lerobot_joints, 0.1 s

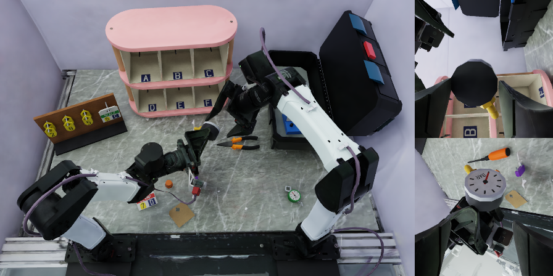R joints 28 97 99 -67 -21 57, 291 -45 255, 21 51 -83, -34 -76 -55, 72. L joints -44 85 24 57 23 97, 278 -9 202, 40 -92 -3, 8 7 -99, 54. Camera -185 13 961, 52 -3 -85, -2 -100 2
{"right_j1.pos": 28.1, "right_j2.pos": 96.7, "right_j3.pos": 99.4, "right_j4.pos": -67.0, "right_j5.pos": -20.6, "right_j6.pos": 57.3, "right_grip.pos": 83, "left_j1.pos": -43.7, "left_j2.pos": 85.3, "left_j3.pos": 24.5, "left_j4.pos": 56.6, "left_j5.pos": 23.1, "left_j6.pos": 96.7, "left_grip.pos": 62}

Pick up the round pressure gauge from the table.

{"right_j1.pos": 27.6, "right_j2.pos": 96.7, "right_j3.pos": 95.8, "right_j4.pos": -61.5, "right_j5.pos": -21.9, "right_j6.pos": 58.1, "right_grip.pos": 83, "left_j1.pos": -43.7, "left_j2.pos": 85.3, "left_j3.pos": 24.5, "left_j4.pos": 56.6, "left_j5.pos": 23.1, "left_j6.pos": 96.7, "left_grip.pos": 16}
